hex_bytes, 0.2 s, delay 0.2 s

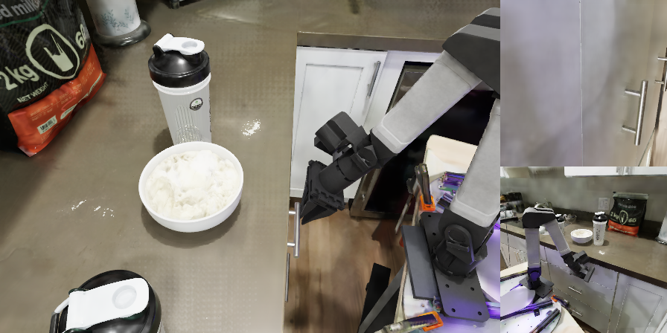R 111 631 407, -52 85 5, 85 52 -11, 15. Camera 493, 0 75 66, 100 0 0

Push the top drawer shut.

7EC83A7F47C17F07FBC85
